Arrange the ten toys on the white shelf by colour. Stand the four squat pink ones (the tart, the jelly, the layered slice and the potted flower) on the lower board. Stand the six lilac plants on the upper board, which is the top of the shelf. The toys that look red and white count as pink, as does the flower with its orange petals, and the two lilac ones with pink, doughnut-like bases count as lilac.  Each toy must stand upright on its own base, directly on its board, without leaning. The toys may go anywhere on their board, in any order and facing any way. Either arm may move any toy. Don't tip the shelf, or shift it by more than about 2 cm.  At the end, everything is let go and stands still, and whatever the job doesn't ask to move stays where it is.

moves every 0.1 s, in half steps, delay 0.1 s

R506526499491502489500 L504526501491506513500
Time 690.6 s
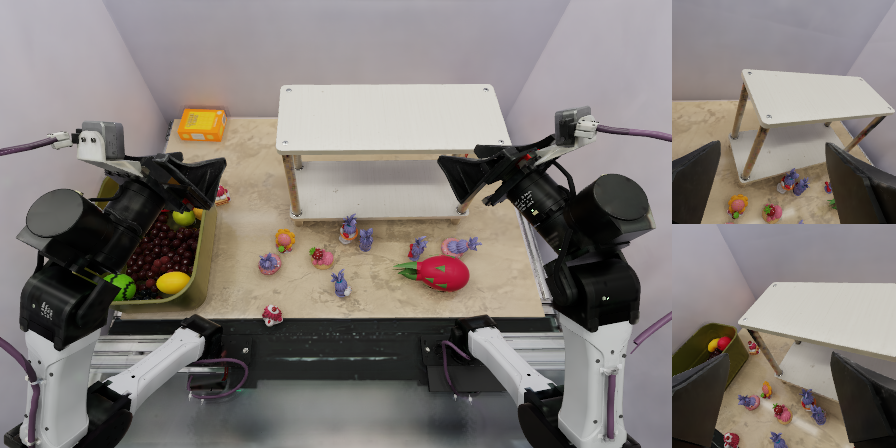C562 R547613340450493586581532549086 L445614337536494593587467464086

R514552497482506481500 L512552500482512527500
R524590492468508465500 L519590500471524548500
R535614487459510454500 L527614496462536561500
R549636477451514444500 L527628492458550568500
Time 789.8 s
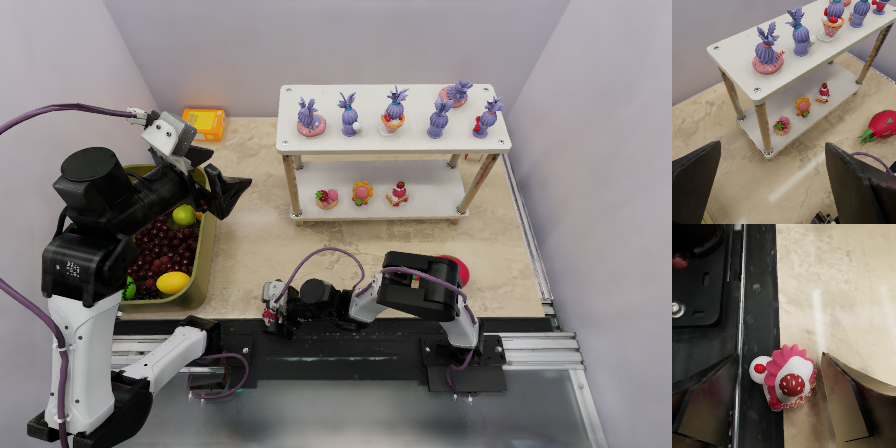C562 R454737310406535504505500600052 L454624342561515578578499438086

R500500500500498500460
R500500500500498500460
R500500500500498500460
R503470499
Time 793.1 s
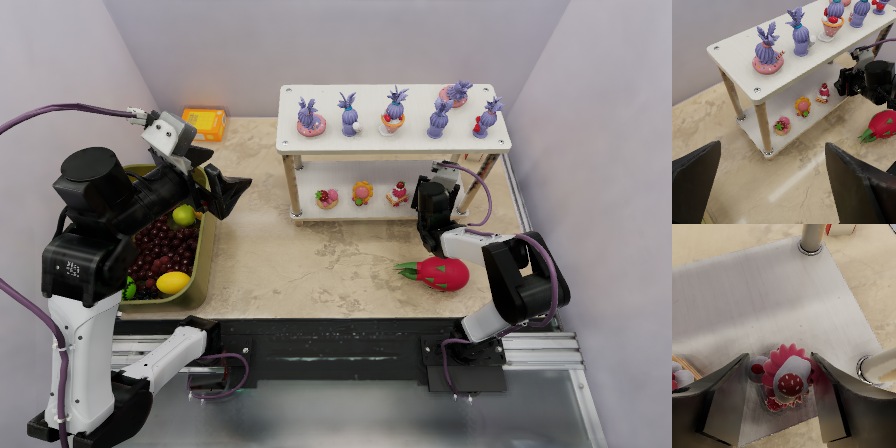C562 R568718390531536588595497468052 L454624342561515578578499438086

R503506507
R505504503
R506502499
R507504497
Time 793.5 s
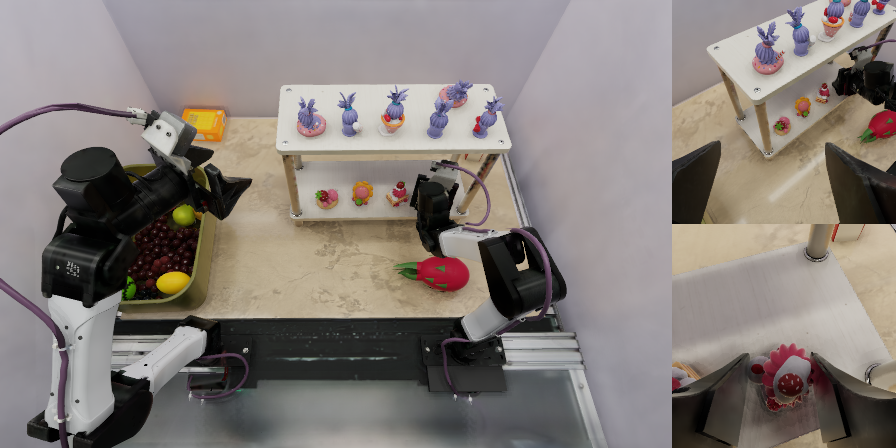C562 R568718392530534589595499468052 L454624342561515578578499438086

R508506496
R508506496
R506506494
R503506495
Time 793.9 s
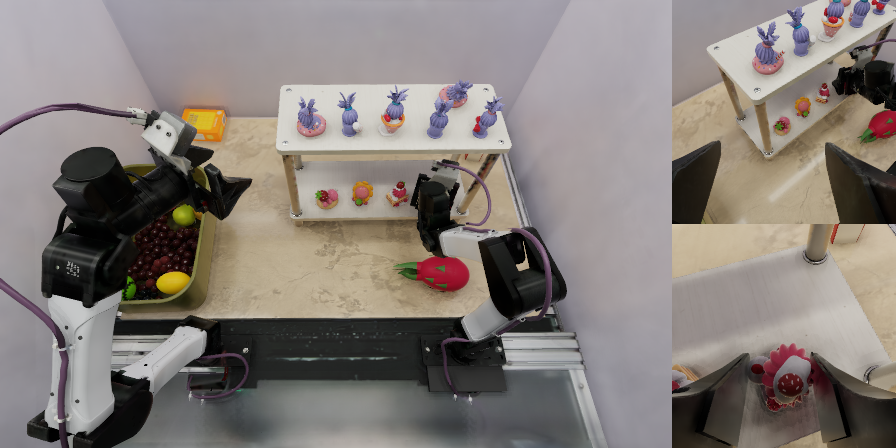C562 R569718392530534589595499468052 L454624342561515578578499438086

R502508494
R502508494
R501506496
hold
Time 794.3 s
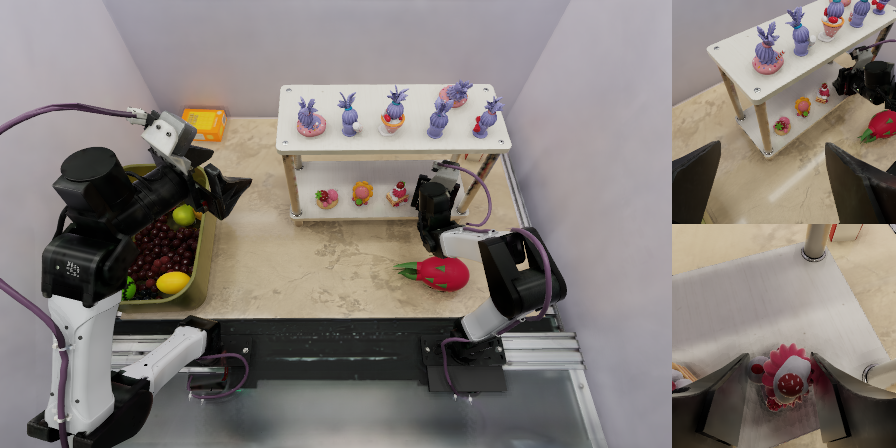C562 R569719391530534589595498468052 L454624342561515578578499438086

hold
hold
R500500500500500500521
R500500500500500500521
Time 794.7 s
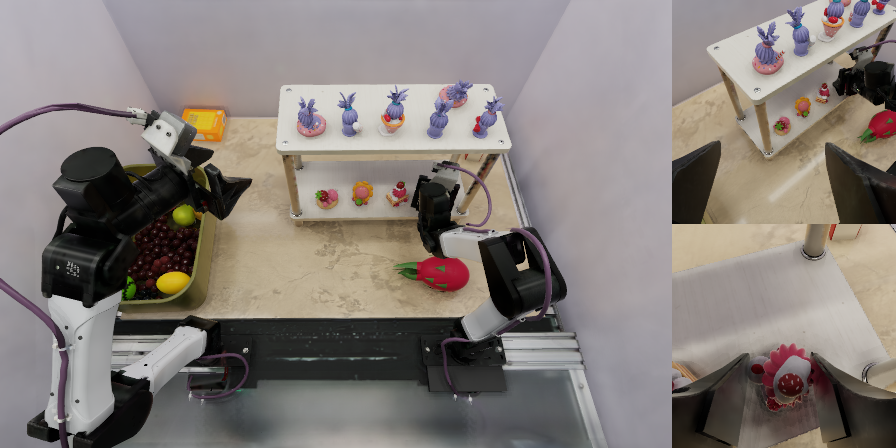C562 R569719391530534589595498468052 L454624342561515578578499438086

R500500500500500500521
hold
hold
hold
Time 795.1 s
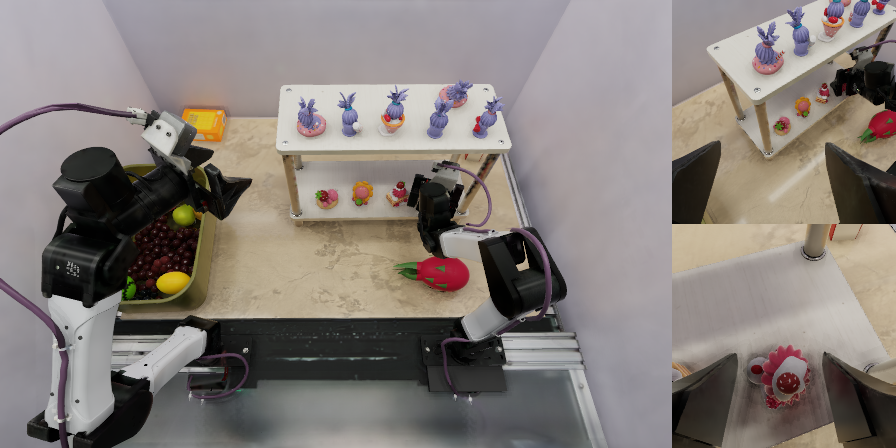C562 R569719391530534589595498468072 L454624342561515578578499438086

hold
R489486469
R480472436
R467444394499494502500
R460414368501490503500
R468394364498468503509
R479400361492446502509
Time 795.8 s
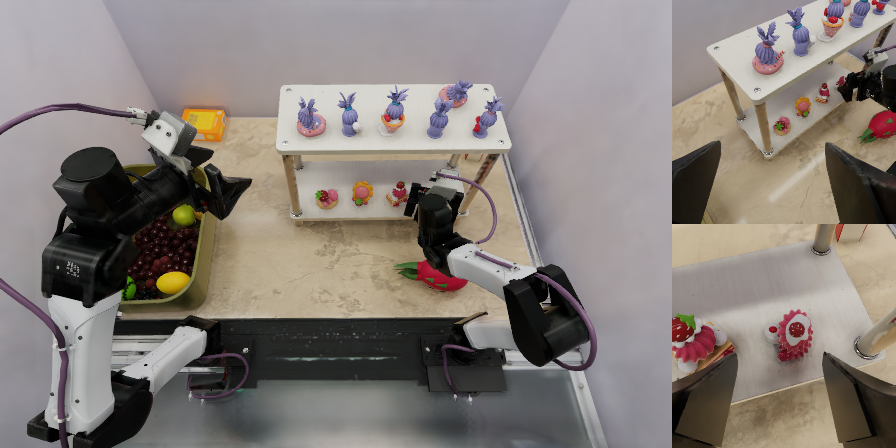C562 R561703376520529594598503478075 L454624342561515578578499438086

R488420370487428494511
R479440376484414487505
R466454391485412483500
R454452403491412485500
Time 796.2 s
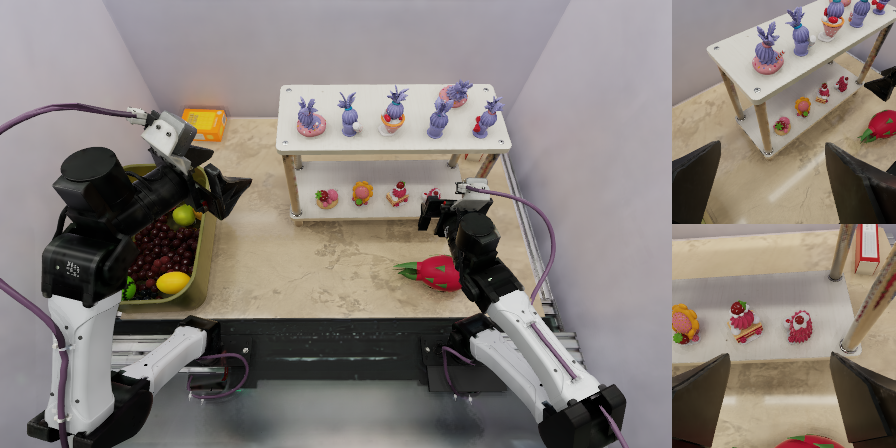C562 R563684359492522597600504507085 L454624342561515578578499438086

R449464418493422488500
R448476430494434491500
R452490449493450496500
R461494465496466499500
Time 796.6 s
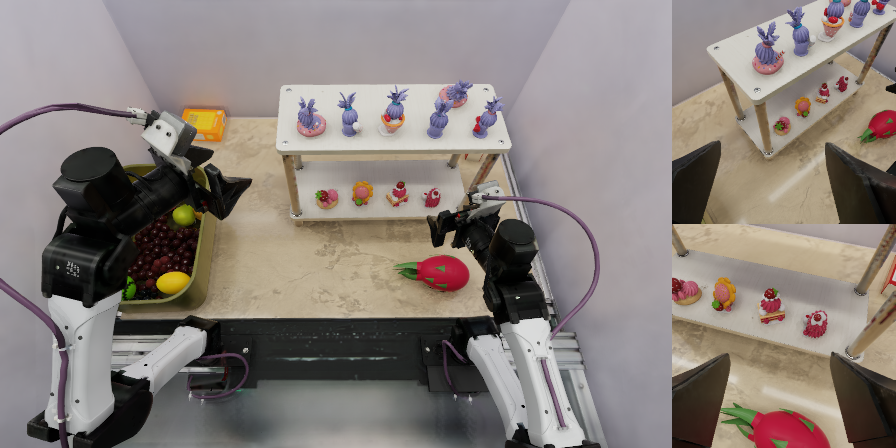C562 R559678351467523592594499534085 L454624342561515578578499438086

R472496477497478501500
R484494485498488499500
R491492489500492500500
R494492491
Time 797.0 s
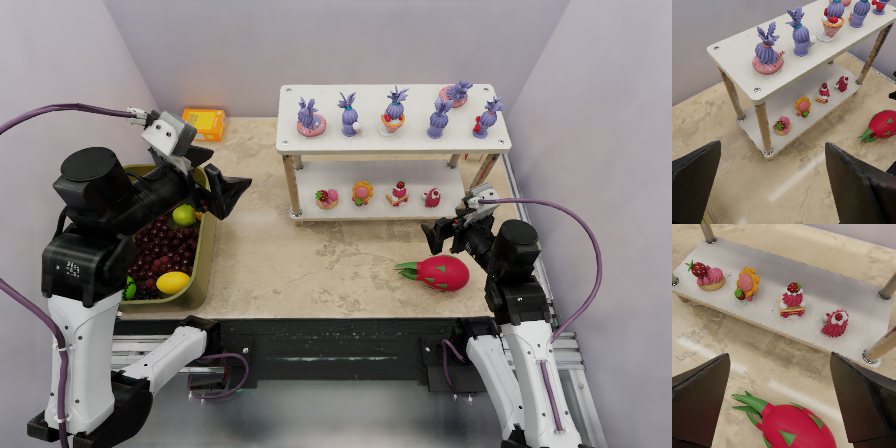C562 R557679349460525588591500541085 L454624342561515578578499438086

R496490492
R498490496
R499492497
hold
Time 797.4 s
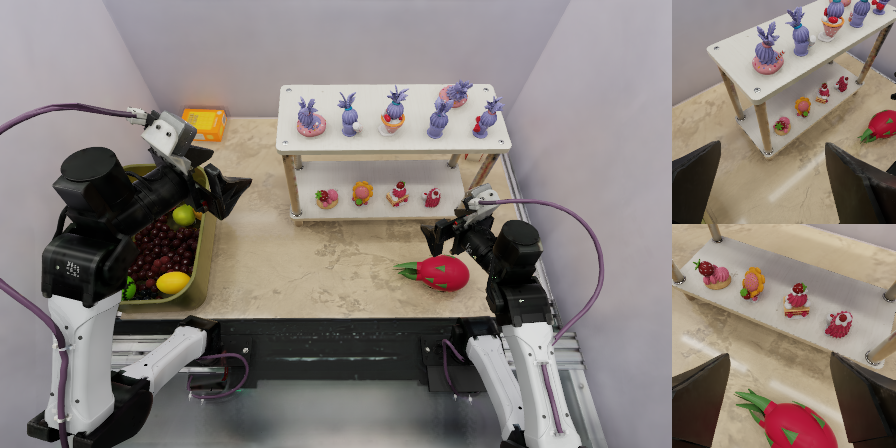C562 R556678348458524588590500543085 L454624342561515578578499438086

hold
hold
hold
hold
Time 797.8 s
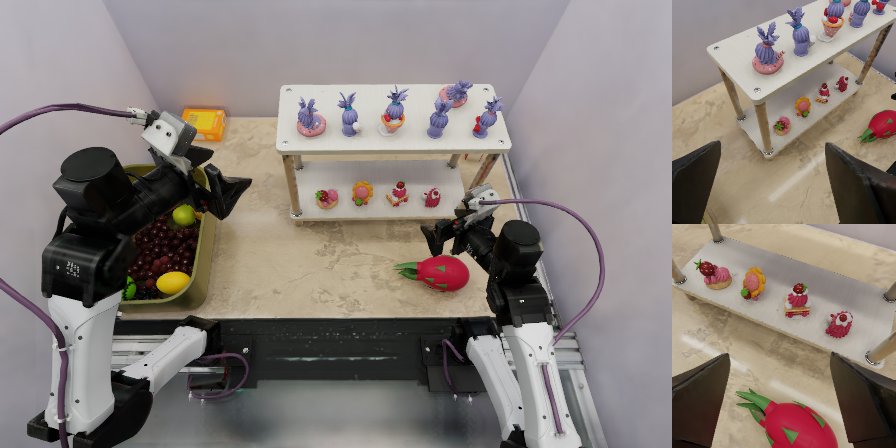C562 R556678348458525587590500543085 L454624342561515578578499438086

hold
hold
hold
hold
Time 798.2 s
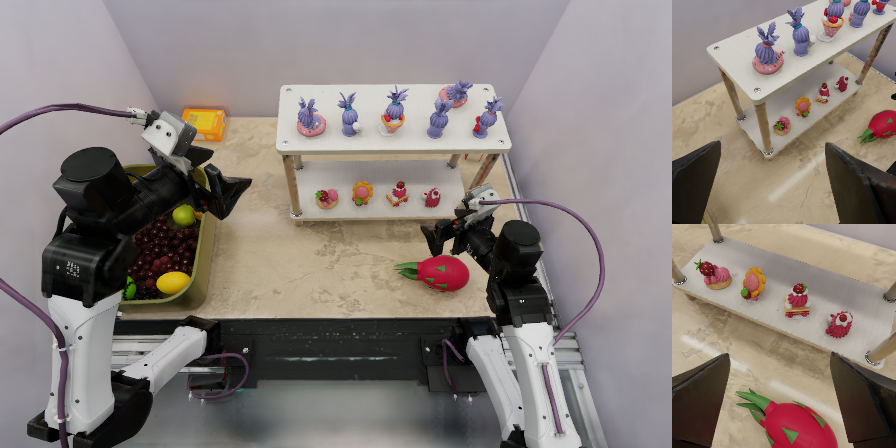C562 R556678348458524588590500543085 L454624342561515578578499438086

hold
hold
hold
hold
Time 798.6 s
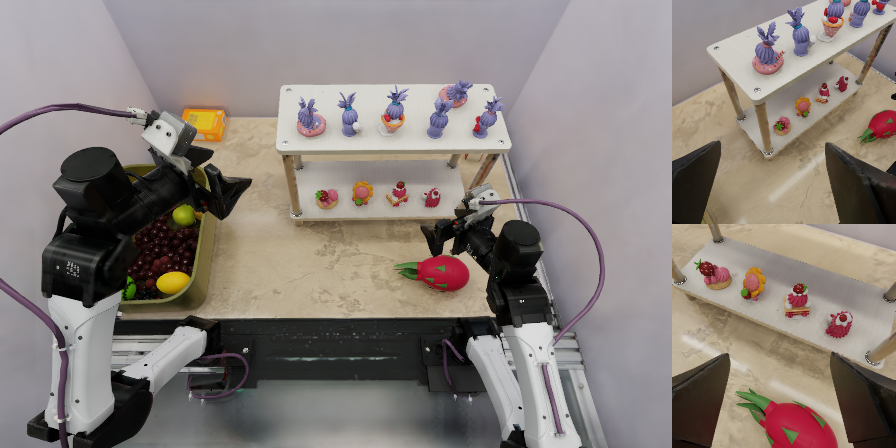C562 R556678348458524588590500543085 L454624342561515578578499438086

hold
hold
hold
hold
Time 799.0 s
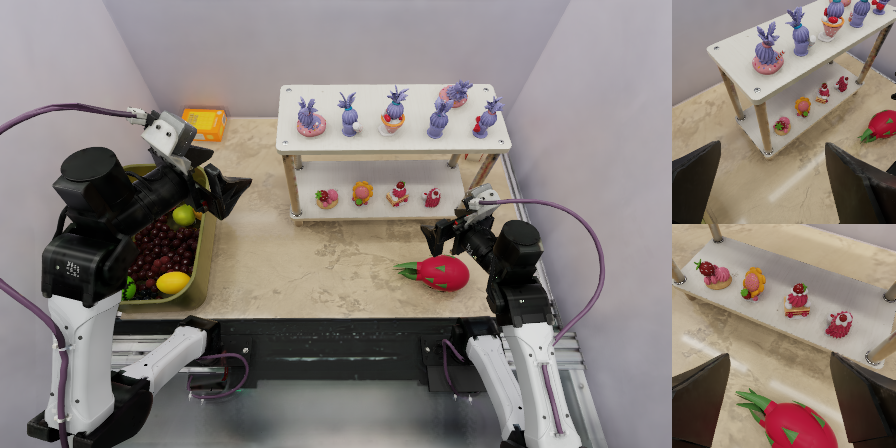C562 R556678348458524588590500543085 L454624342561515578578499438086

done
